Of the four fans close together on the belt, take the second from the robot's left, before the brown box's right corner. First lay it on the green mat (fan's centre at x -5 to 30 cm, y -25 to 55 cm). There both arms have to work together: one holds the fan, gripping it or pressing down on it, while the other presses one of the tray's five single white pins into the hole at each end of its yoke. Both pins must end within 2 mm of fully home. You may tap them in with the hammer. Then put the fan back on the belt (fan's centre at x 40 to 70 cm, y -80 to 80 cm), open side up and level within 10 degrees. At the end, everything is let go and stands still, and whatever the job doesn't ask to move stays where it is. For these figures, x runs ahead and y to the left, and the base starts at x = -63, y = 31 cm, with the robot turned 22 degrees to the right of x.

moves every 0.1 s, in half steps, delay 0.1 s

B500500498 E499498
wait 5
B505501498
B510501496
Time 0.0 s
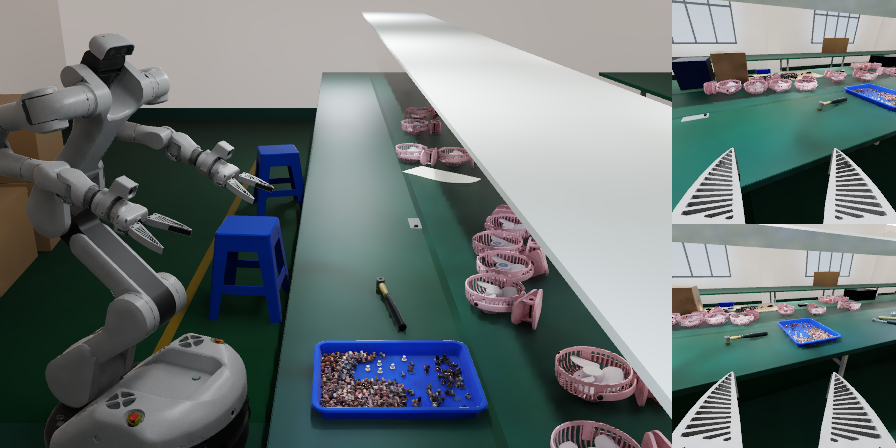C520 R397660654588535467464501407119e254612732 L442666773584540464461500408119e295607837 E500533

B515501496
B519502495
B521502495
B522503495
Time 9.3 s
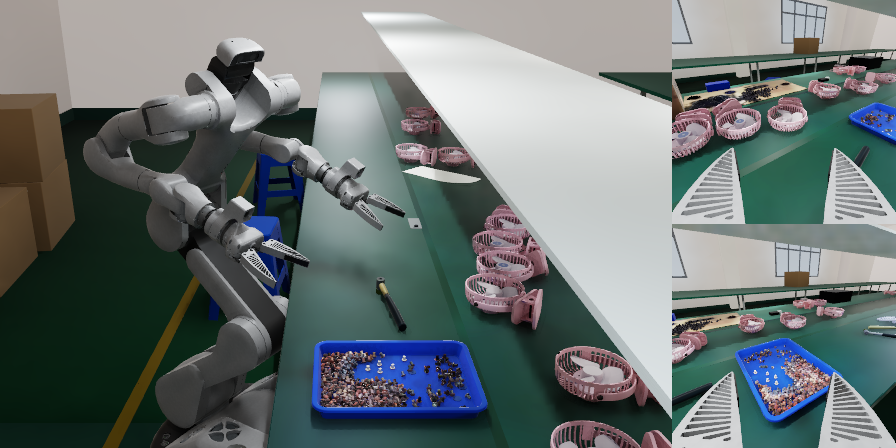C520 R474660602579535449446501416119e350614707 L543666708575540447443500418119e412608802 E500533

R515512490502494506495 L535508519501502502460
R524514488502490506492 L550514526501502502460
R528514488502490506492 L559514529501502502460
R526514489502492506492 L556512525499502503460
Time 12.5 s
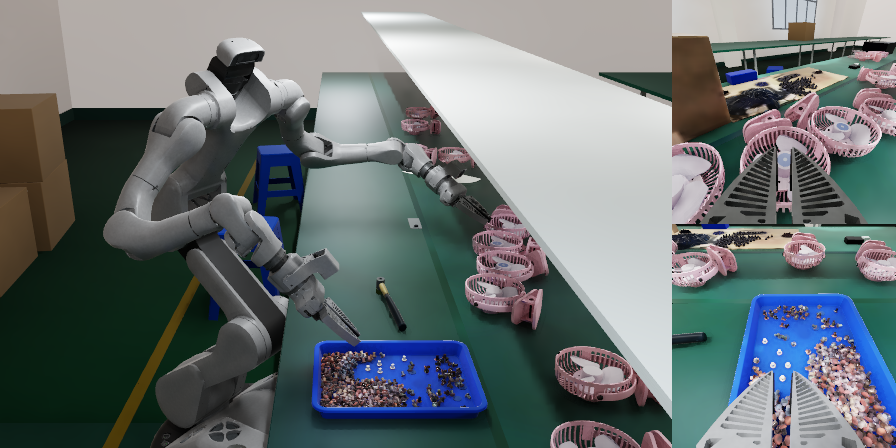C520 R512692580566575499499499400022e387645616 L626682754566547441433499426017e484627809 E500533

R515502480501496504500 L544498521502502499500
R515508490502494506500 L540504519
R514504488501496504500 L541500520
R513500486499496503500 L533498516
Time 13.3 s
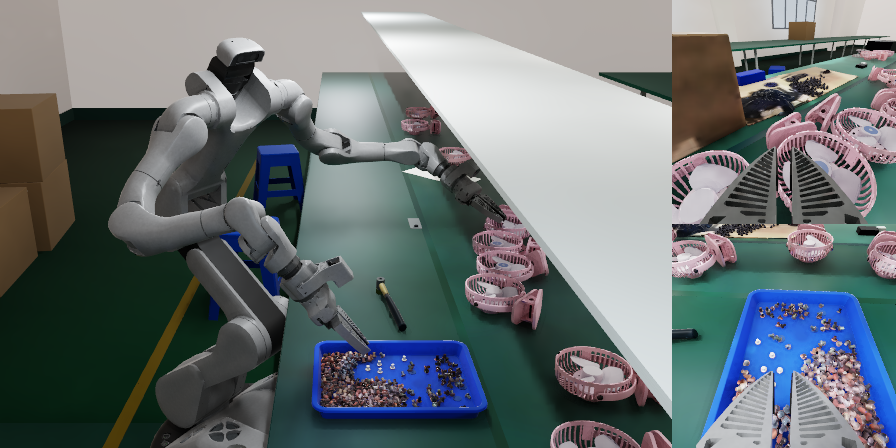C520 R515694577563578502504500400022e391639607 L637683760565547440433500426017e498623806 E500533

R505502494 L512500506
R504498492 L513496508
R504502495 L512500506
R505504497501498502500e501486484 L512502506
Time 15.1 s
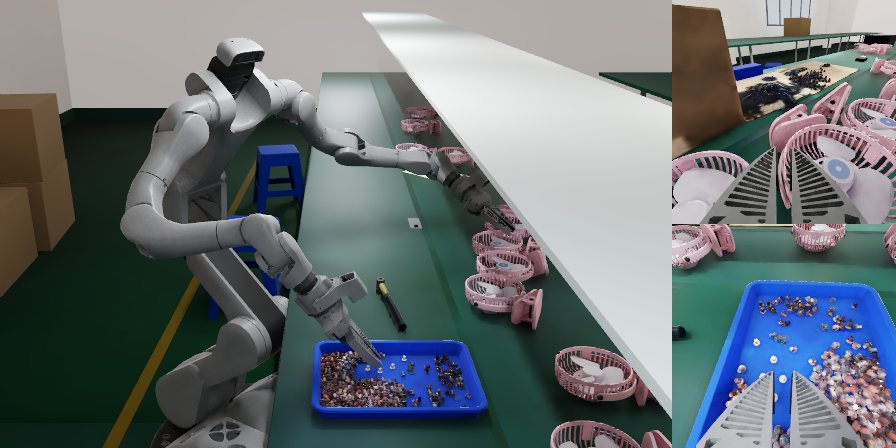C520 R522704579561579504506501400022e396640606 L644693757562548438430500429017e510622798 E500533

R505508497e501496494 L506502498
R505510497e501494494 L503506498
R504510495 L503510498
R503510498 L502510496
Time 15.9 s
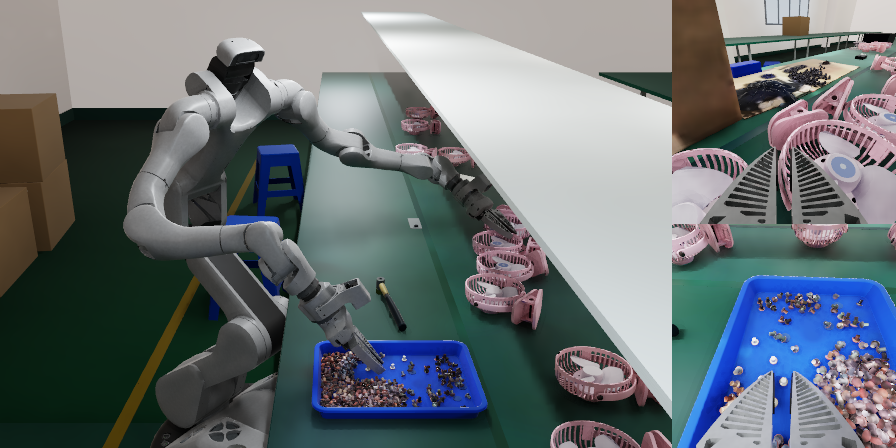C520 R524708580562579504506501400022e397640606 L645696756562548438429500429017e514621795 E500533

R502502496
R499502496
R499502496
R499502496
hold
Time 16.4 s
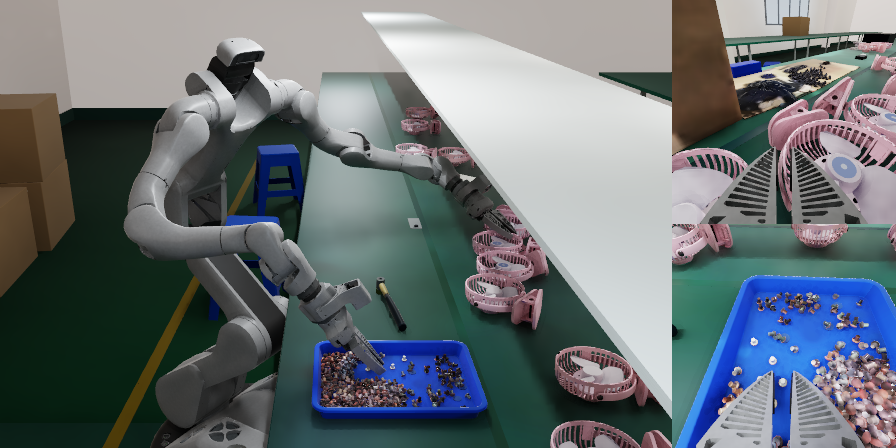C520 R524708579562579504506500400022e397640606 L645696756562548438429500429017e514621794 E500533

hold
hold
hold
R500500500500500500495 L500500500500500500483
R500500500500500500495 L500500500500500500483
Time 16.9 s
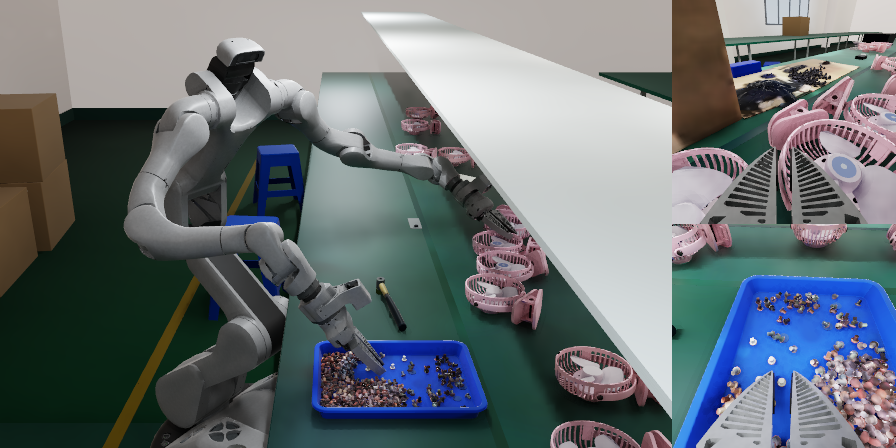C520 R524708579562579504506500400019e397640606 L645696756562548438429500429006e514621794 E500533

R500500500500500500492 L500500500500500500494
R500500500500500500493 L500500500500500500494
R500500500500500500494 L500500500500500500494
R500500500500500500495
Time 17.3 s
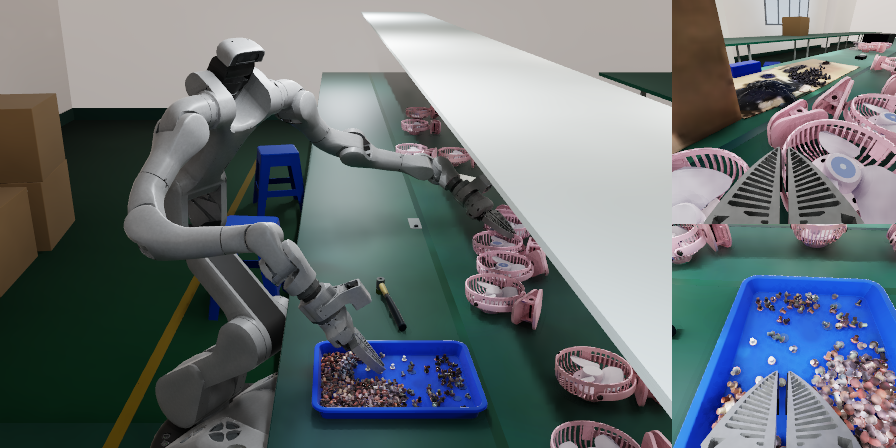C520 R524708579562579504506500400007e397640606 L645696756562548438429500429006e514621794 E500533

R500500500500500500495
R500500500500500500495
R500500500500500500495
R500500500500500500495
R500500500500500500506
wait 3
R500496500 L497490502
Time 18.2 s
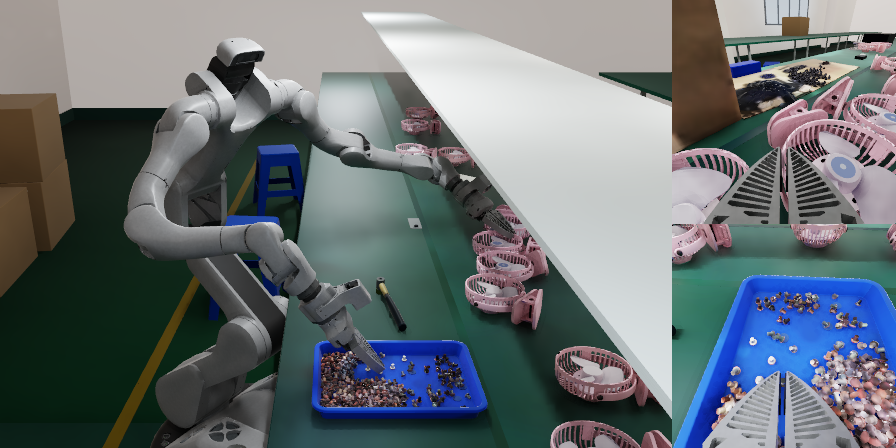C520 R524708579562579504506500400005e397640606 L645696756562548438429500429006e513622795 E500533

R500490500 L493480505
R500480500 L479464515
R500472500 L467448523
R503480501 L471474515
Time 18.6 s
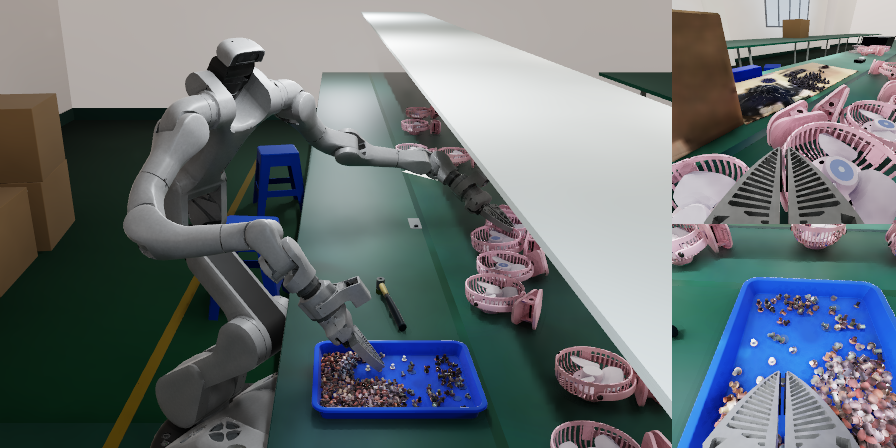C520 R524706579562579503506500400005e397640606 L643689758563547438429500429006e509621799 E500533

R499466503503500501500 L456474524501504502494
R496448508507500500500 L437444539
R492446513512502496500 L426454530501506502494
R488458521517504496500 L421480513502506506494
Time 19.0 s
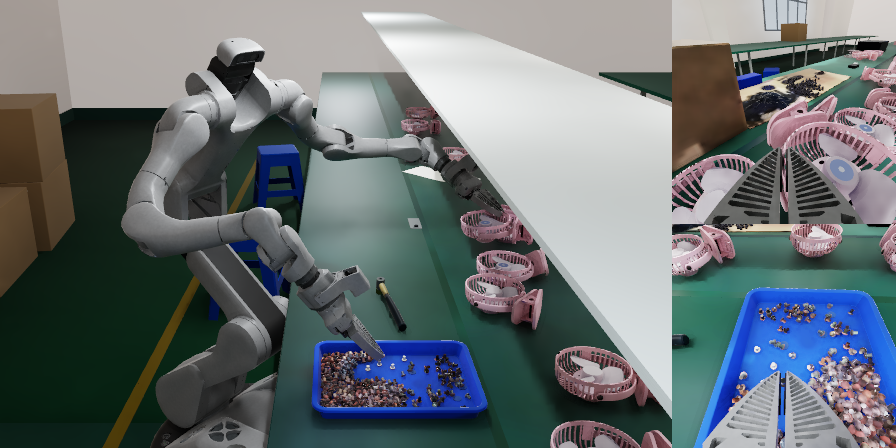C520 R524698579562578505505503400005e397638604 L634679764562546437428501430006e498620808 E500533

R481468528519502499500e485486489 L428478509501504504494
R486484522513500501500e486484488 L453488503
R486486505509504499500 L452496487498504501494
R488482514515504497500 L442488472
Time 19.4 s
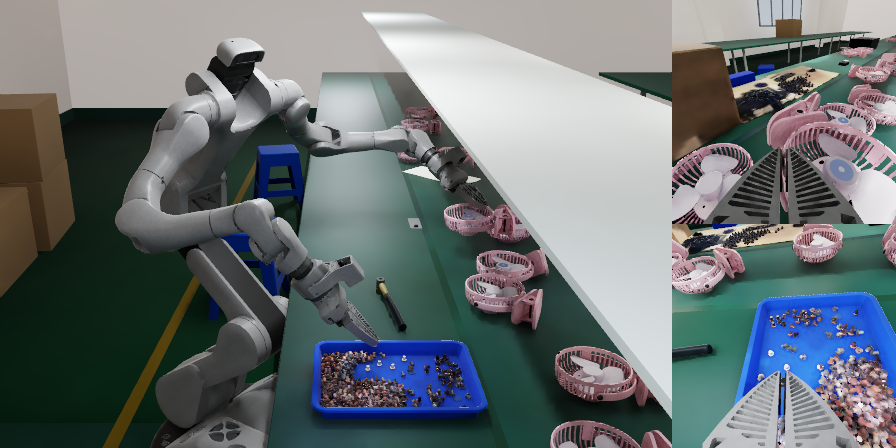C520 R521691583564576512502513401005e395636603 L621674765560548435426501433006e485619814 E500533

R481488525520504498500 L433490466498504501494
R485494520516502499500 L454496479
R485500520514502500500e478488493 L459498473
R486492525518504497500e474486494 L451496458498502501494
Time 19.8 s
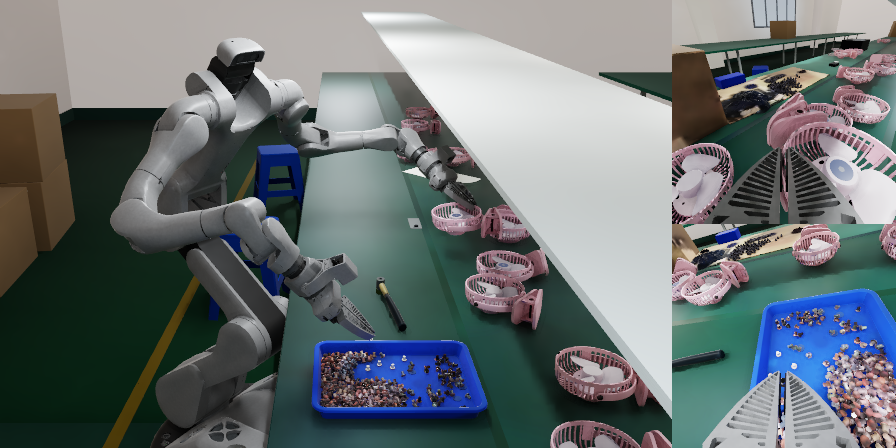C520 R519690586565573518501523403005e393636603 L612673761558548434425501434006e477620816 E500533

R480494514516506499500 L441498451498504501494
R487498509512504499500 L461498469
R486498515513502498500 L463500467498502501494
R484492523519502496500e476490500 L453498457498504501494
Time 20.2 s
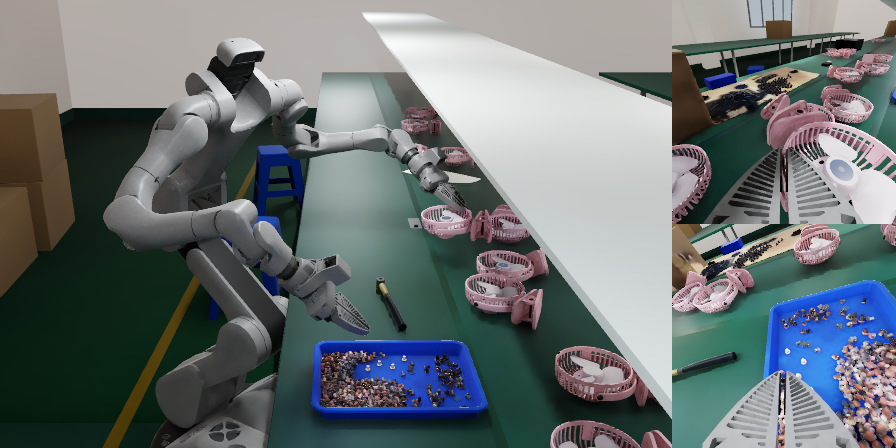C520 R516688589567570523498533406005e389634603 L602672752557548433424501435006e468621816 E500533

R483492524521504495500e471490501 L445498448
R487496509512504499500 L463500465
R486496515513504498500 L460502464498502501494
R484492519518504497500 L451500454
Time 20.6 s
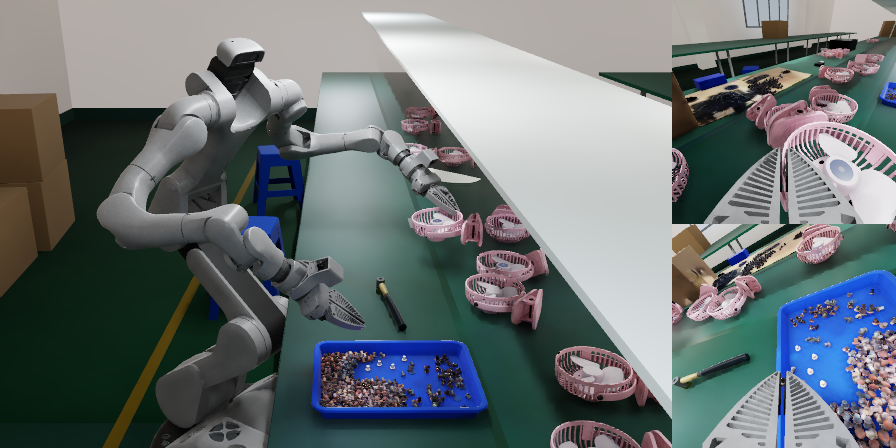C520 R513686592570566529497543410005e385633604 L594672744556548432423501437006e462622816 E500533

R482494527520504498500e476494504 L443500447498504501494
R489494520513502498500e480490499 L463500465
R487496506510504498500 L463500465
R486488515517504496500 L451500454498504501494
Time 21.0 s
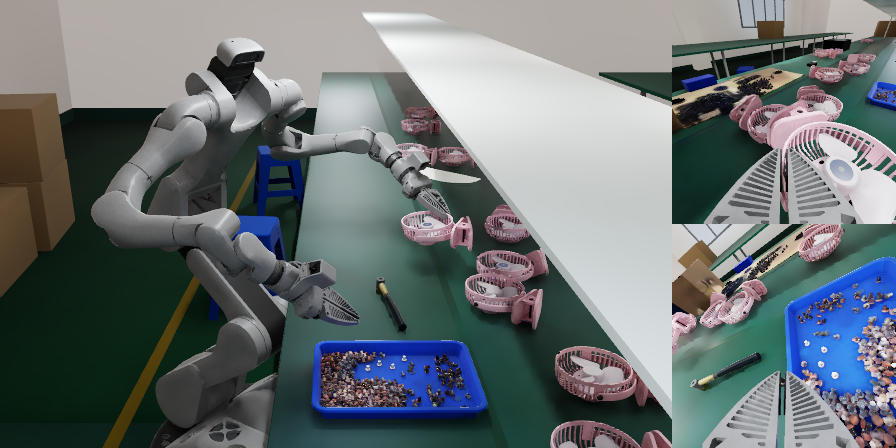C520 R510685596571561533495552415005e381633605 L585672736555548432422501438006e456622815 E500533

R483490524521504495500 L442500448
R490494517515502497500 L463500467
R490494517515502497500 L463502467500502500494
R488486521519504496500e480494506 L455502456
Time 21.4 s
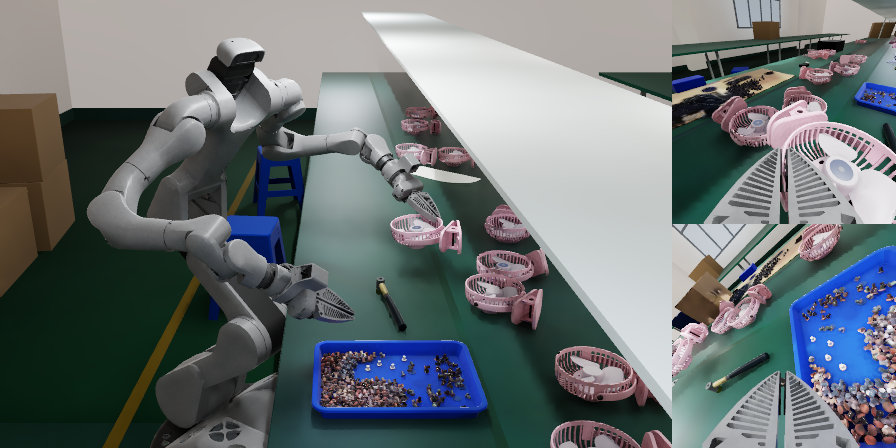C520 R508684599573556538495561421005e378633607 L576672728553548430420501440005e450622815 E500533

R484488523519506496500e477494509 L445500448500504500494
R488494511512504499500 L463500467
R488496514513502498500 L464502469
R485490517518504497500 L454502459500502500494
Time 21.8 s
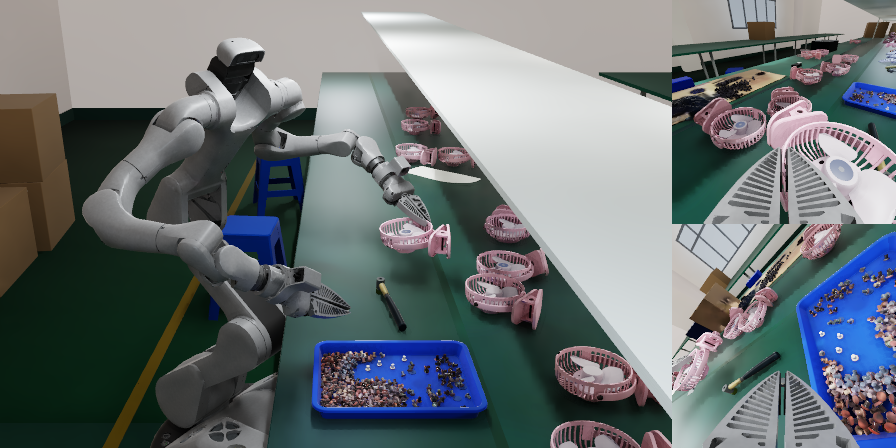C520 R505683602575551542494569428005e375633609 L568672719552548429419501441005e445622814 E500533

R484488523521506495500 L446500450
R488494518515504497500 L466500468500502500494
R488492518515502497500 L463498467501504502494
R488484518518504495500 L454500459
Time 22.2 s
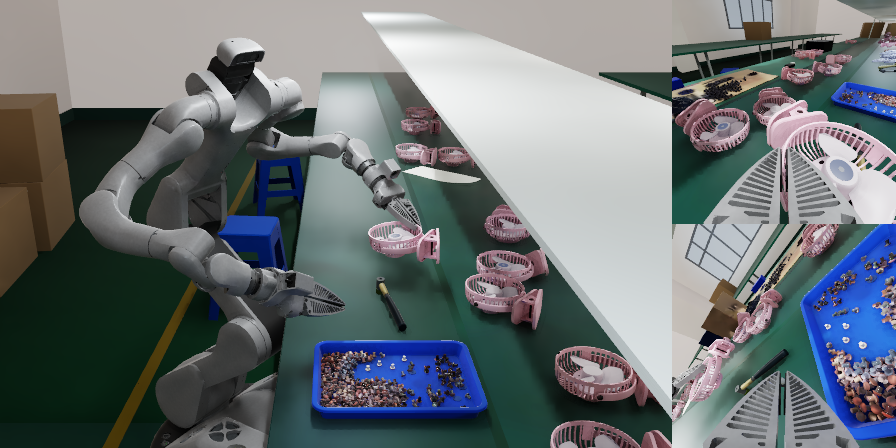C520 R502681605578545545493576435005e372634611 L559672711550548428418501443005e441621813 E500533

R485486520519504496500 L446500450498504501494
R489492515515502497500e485494506 L466500468
R489490515515502497500e485494506 L466496468
R485490517518504497500 L455496456501502497495
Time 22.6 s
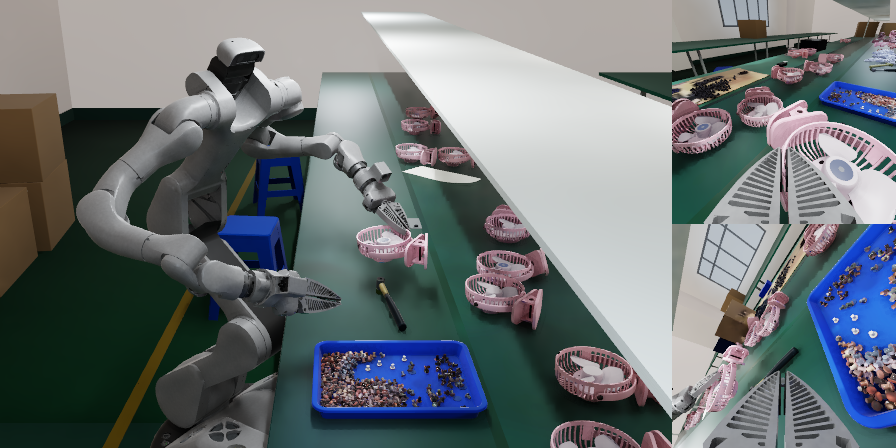C520 R500680608579539547494582443005e370635613 L551673704549548427417500444005e438620813 E500533

R483488521519506496500 L447494449499504498494
R487492516515504497500 L467494467
R488490518515502497500 L467494467
R487484519519504496500 L455496456500504500495e503492508
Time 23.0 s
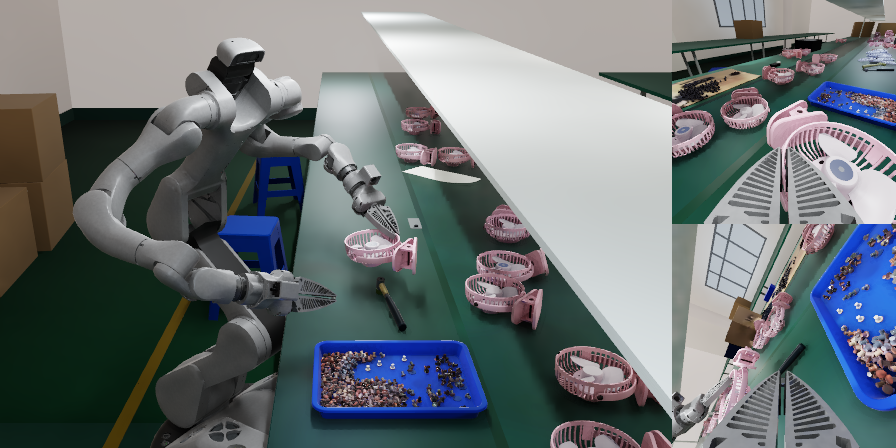C520 R497679611581533548494587452005e367635616 L542673696548548427416500445005e436619812 E500533

R485484520521504495500 L447494449e508490509
R489490515515502497500 L466498468
R489490512515504497500 L463500467500504500495
R485486517518504495500 L453500457
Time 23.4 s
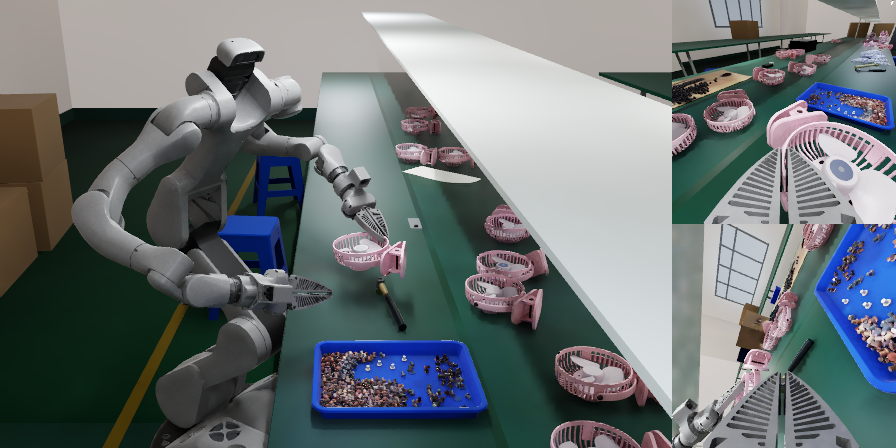C520 R495677615583525549494593462005e365636619 L533673687546548426415500447005e437618813 E500533

R482486520519504496500e480496516 L447496449499504498495
R489488512513504498500e483492507 L466498468
R488490511513504498500 L467504467
R487486516517504496500 L456508455499504498495
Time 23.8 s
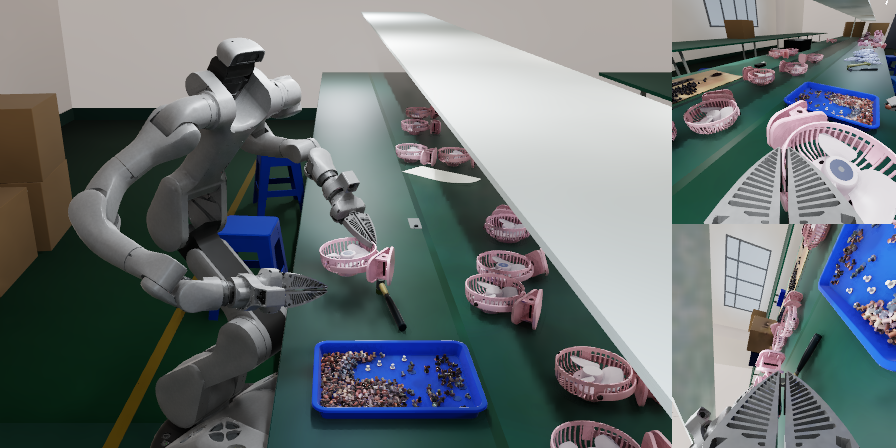C520 R492675618585519550495596472005e362636622 L524674679545548425414500448005e438619813 E500533

R485484517520506494500 L450508449
R490488510515504497500 L471504469
R490488510515504497500 L477520474499504498495
R488486514517504496500 L473540468
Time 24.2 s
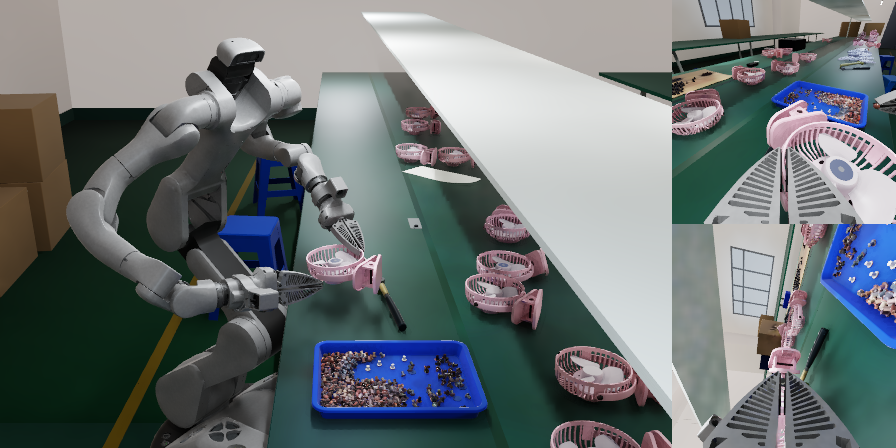C520 R490674621586512549496598481005e360637625 L516676672544548424413500450005e440622812 E500533

R484486516518504495500 L469546466500504500495
R490488510512504496500 L481526477
R491492508510502498500 L494526487
R494490509510502498500e490494502 L499534491
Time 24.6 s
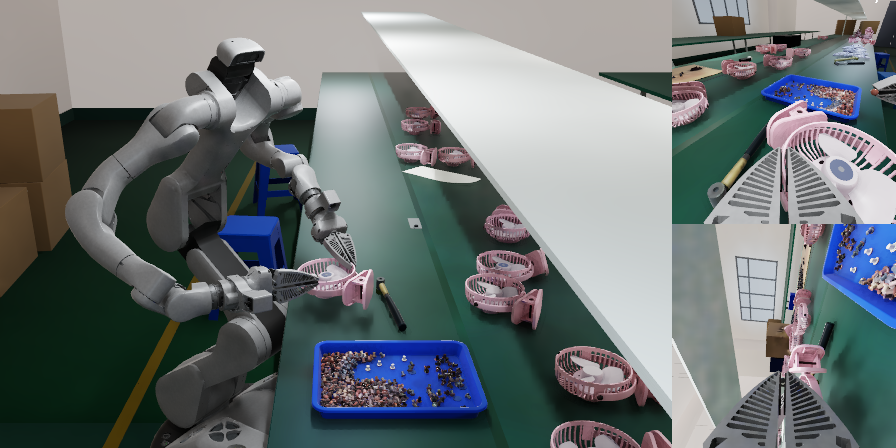C520 R487672623588506548498600491005e358637629 L511685667542548423412500452005e442626810 E500533

R494490509510502498500e490492502 L497534492
R493494505509502499500 L499526491
R495492503506502498500 L500520493
R498492504 L501510494
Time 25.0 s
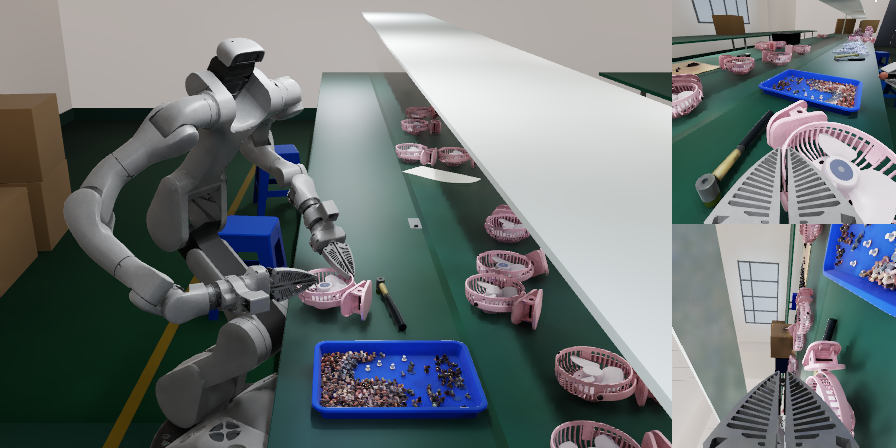C520 R486672625588504547498600495005e357636629 L510691666542549423412500452005e443627809 E500533

R499490503505502497500 L502506496
R502490499505502497500 L502508496
R500492500 L501508497
R500492500 L499506496
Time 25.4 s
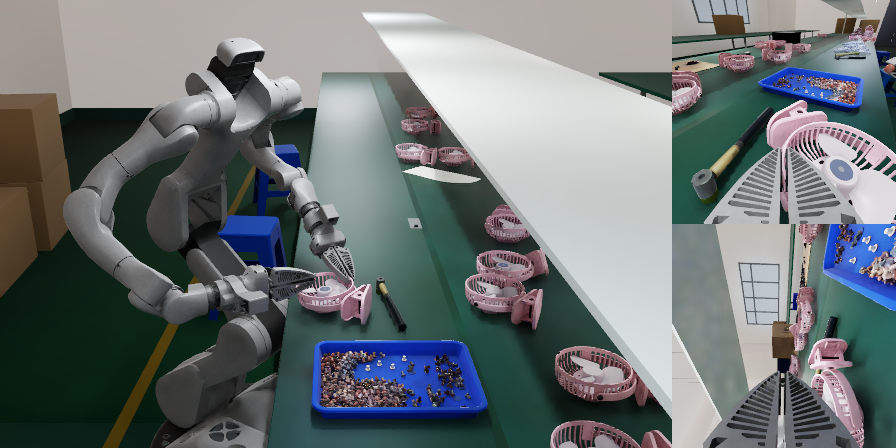C520 R485672626588502547499600497005e356636630 L510694666542548423412500452005e443628808 E500533

R498492501506502498500 L501506494
R500490500506502498500 L501508497499502498495
R498492501 L499510498
R498494501 L499510498
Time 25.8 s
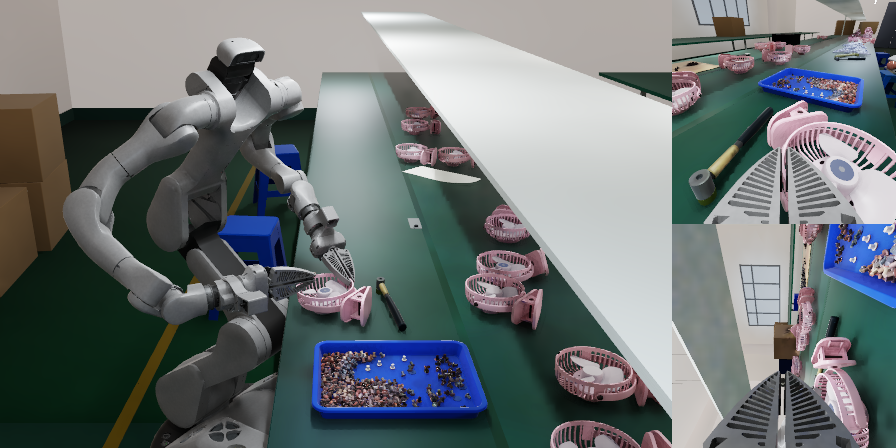C520 R485671626589501546499600499005e356636631 L510695666542547423412500452005e444628808 E500533

R500494500 L497508499
R502492499 L497506499
R502492499 L497506499
R502496499 L497506499
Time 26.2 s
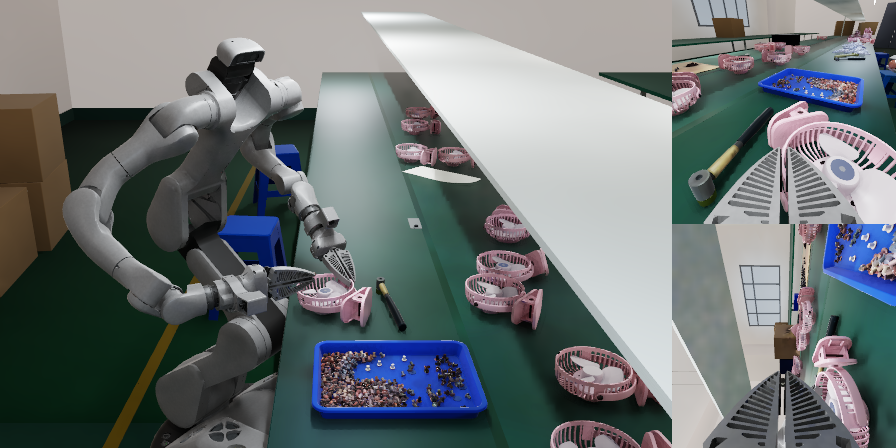C520 R485671626589501546499600500005e355636631 L510695666542547422412500452006e444629808 E500533

L496506501
L496506501
L497506499
L497506499
L496506501
L496506501
L496506501
L496506501
R503498508 L496506501501500502515
R505500514 L496506501503500501515
R508502521 L495488503501500502512
R510504525 L501462504
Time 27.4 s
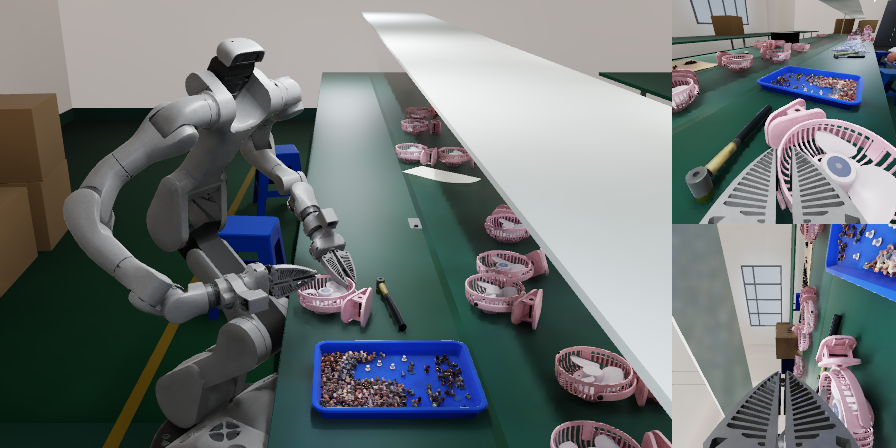C520 R486670627589500546500600500005e355637632 L510695666542548423412500453018e444628808 E500533

R512504531 L496442505497510499500
R513504532 L492432506497518499500
R509502523 L490452502498514501500
R511502526 L491468497497520502500
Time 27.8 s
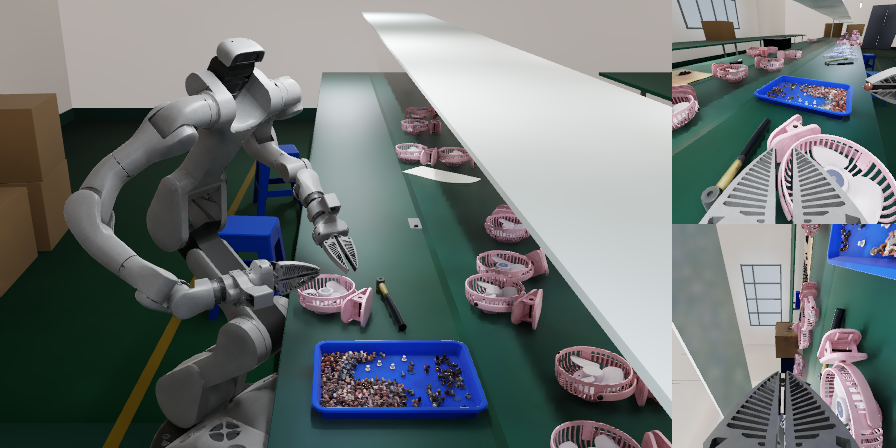C520 R489670633589500546500600500005e355638635 L509684667536546419408500460019e447623813 E500533

R517504539 L495468496494532502500
R520502547 L495468493492538498500
R521500548 L496476491492538498500
R521500548 L499480491492538498500
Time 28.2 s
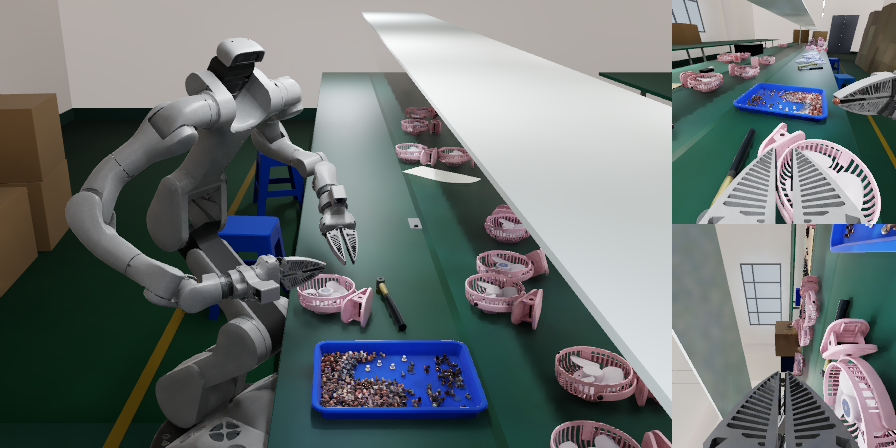C520 R492670642589500546500600500005e354639639 L508679667514543411401498484019e457621816 E500533

R520502547 L503478491492538498500
R520502542 L503478491492538498500
R516502537 L506480491493534497500
R509504523 L507484493495522496500
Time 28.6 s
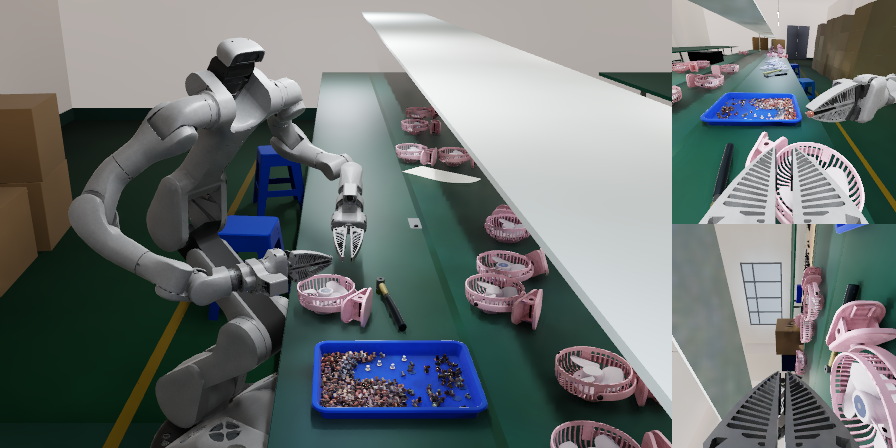C520 R496669650589500546500600501005e354641644 L507676666492539408400497508019e470623815 E500533

R506506520 L507484493493522497500
R508508521 L503484493493524500500
R508508521 L507484493494522499500
R505508511 L504486495496512498500
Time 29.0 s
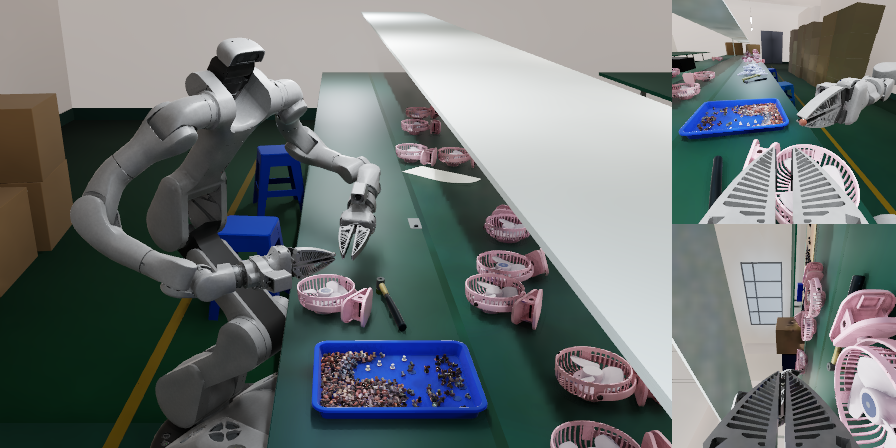C520 R498669654589499546500600501005e354642646 L508674665475536410404498526019e481624812 E500533

R503506508 L504488495496512498500
R504506509 L499490496497514499500
R504506512 L504488495496514498500
R504506509 L501486494496514498500
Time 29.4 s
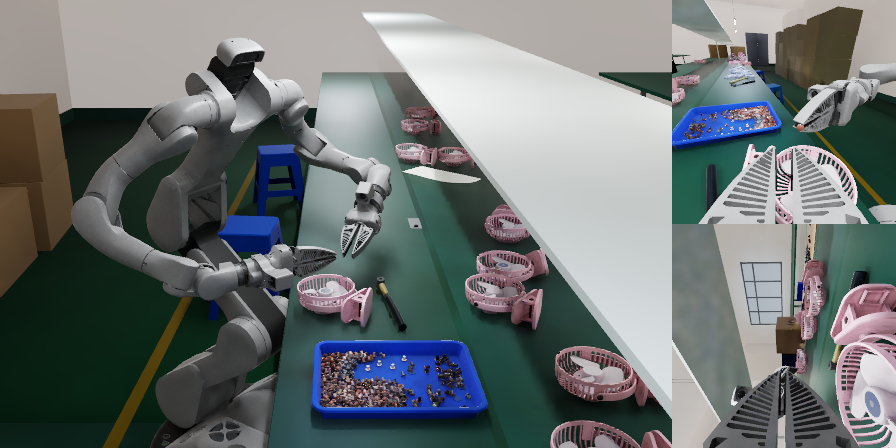C520 R499669656589499546500600501005e355642647 L508673665468535412406499533019e487625809 E500533

R504506509 L502488496497512499500
R504506512 L502488496496510501500
R504506509 L502490496497508499500
R501508504 L502492496e522486500
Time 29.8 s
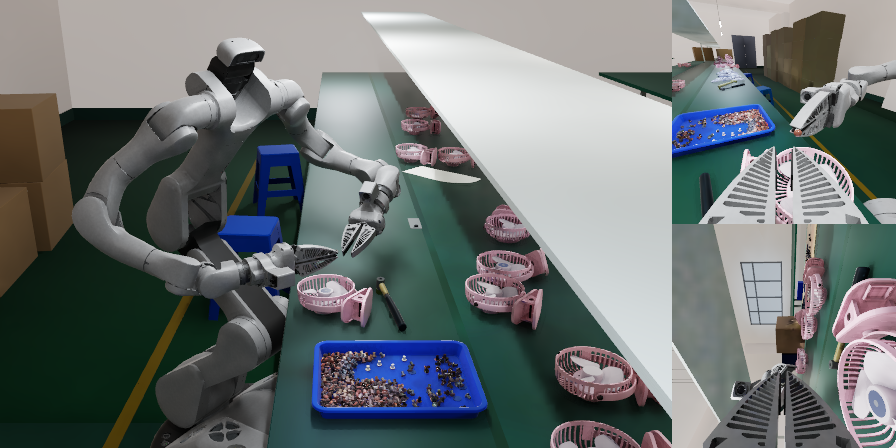C520 R500669658589499546500600501005e355642648 L508672664461533414409499542019e493625807 E500533

R499508503 L501494497e514484503
R500506500
R500506500
R500506500 L499496498
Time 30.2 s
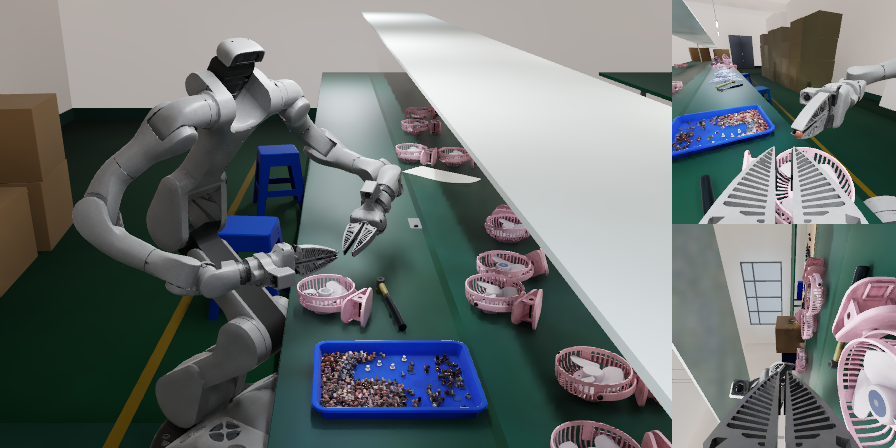C520 R500669658589500546500600501005e355642648 L508672664460534415409500542019e495624807 E500533

R498506501 L499496498
hold
hold
hold
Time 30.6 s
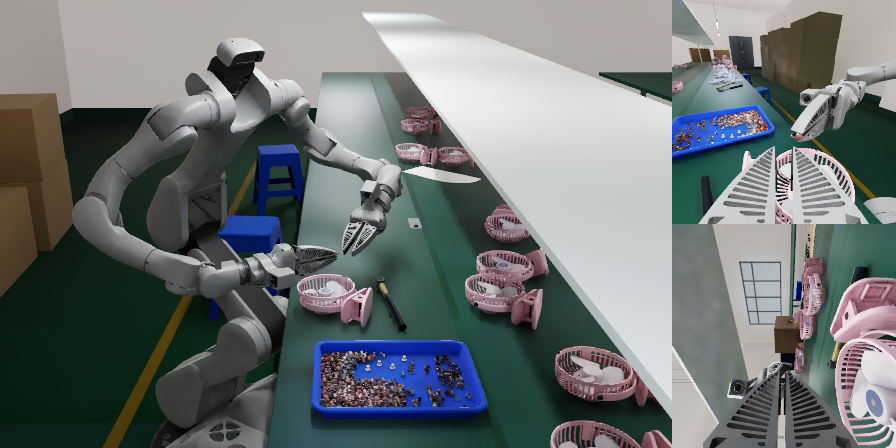C520 R500670658589500546500600500005e355642648 L508671664460533414409500542019e495624807 E500533

hold
L485500496
L474498494
L472502498
L478506500
L485506496
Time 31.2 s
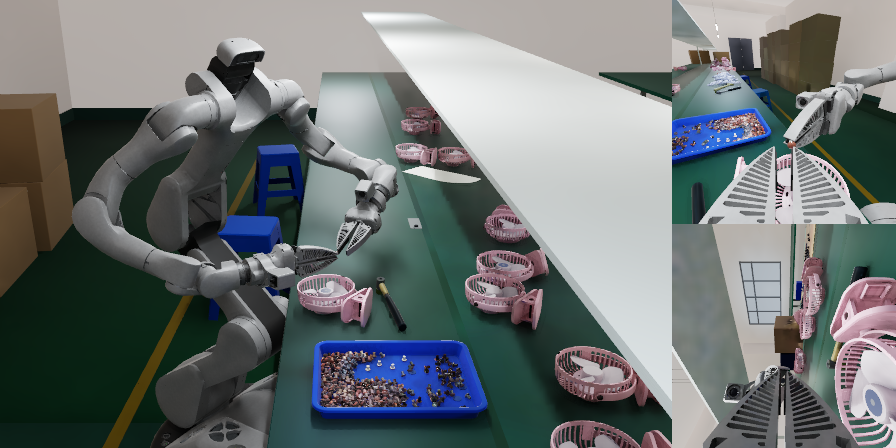C520 R499670658589500546499600500005e355642648 L504670663460532414409500542019e494624807 E500533

L489506495
L491506494e504494502
L494506495e506494501
L492502496
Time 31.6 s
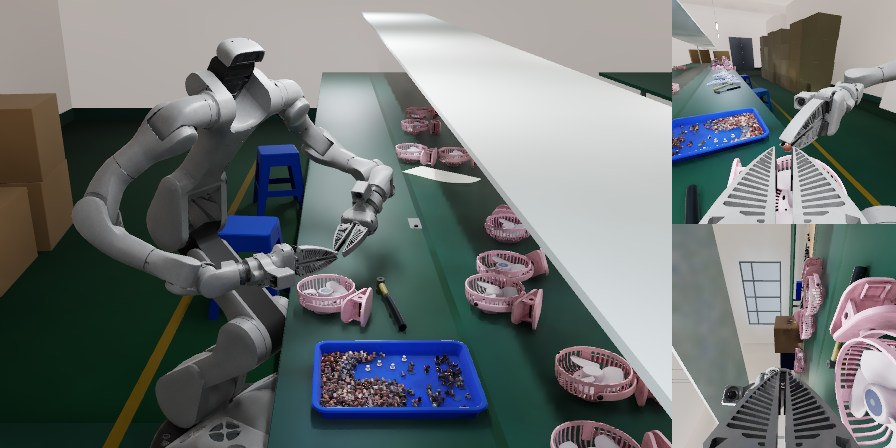C520 R499670658589500546499600500005e355642648 L501671662460533414409500542019e494623807 E500533

L491500494
L493502493
L498502497
hold
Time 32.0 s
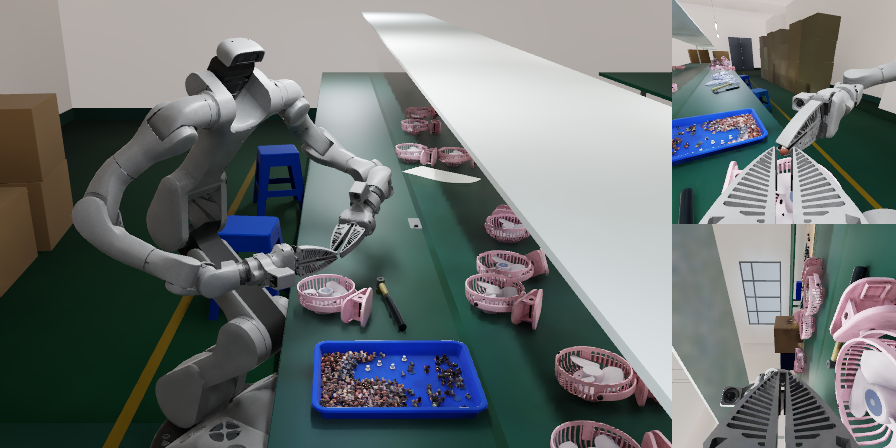C520 R499670658589500546499600500005e355642648 L500671660460532414409500542019e494623807 E500533

hold
hold
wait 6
L500500500500500500495
L500500500500500500495
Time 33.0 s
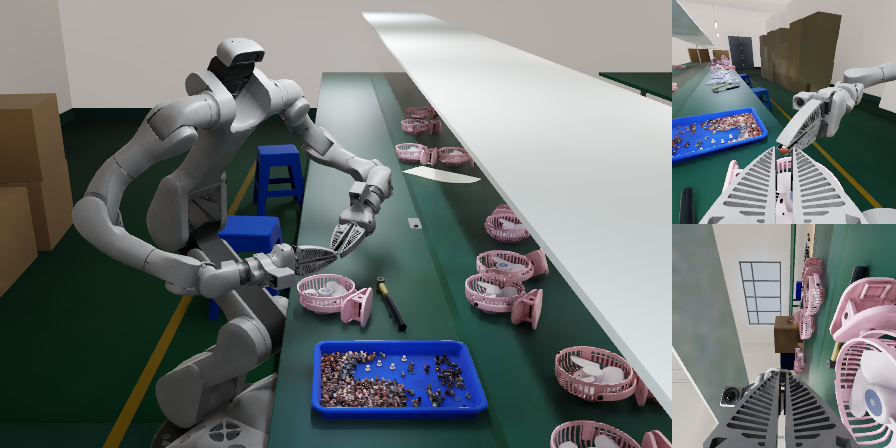C520 R499670658589500546499600500005e355642648 L500671661460533414409500542018e494623807 E500533

L500500500500500500492
L500500500500500500494
L500500500500500500495
L500500500500500500495
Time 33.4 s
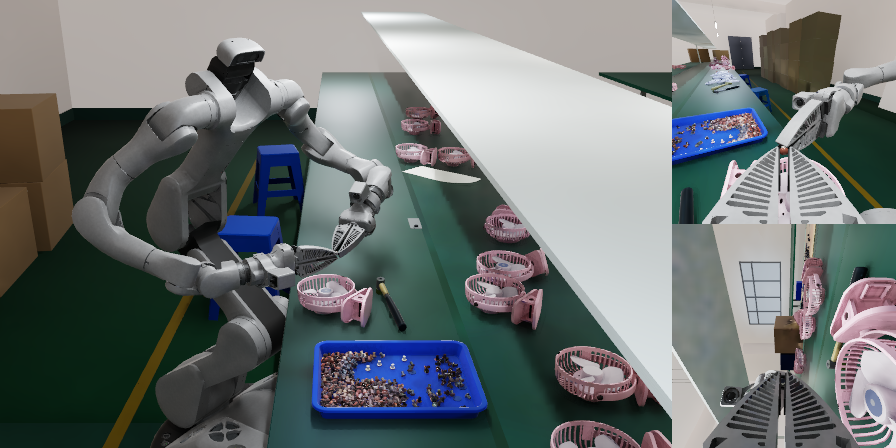C520 R500670658589500546499600500005e355642648 L500671661460533414409500542010e494623807 E500533

L500500500500500500495
L500500500500500500495
L500500500500500500506
hold
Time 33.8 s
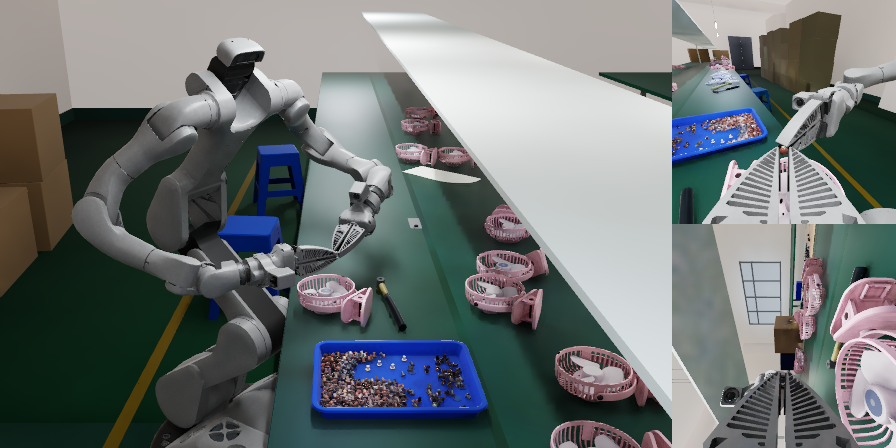C520 R500670658589500546499600500005e355642648 L500671661460533414409500542010e494623807 E500533

hold
hold
R500500500502500499514
R500500500502500499512
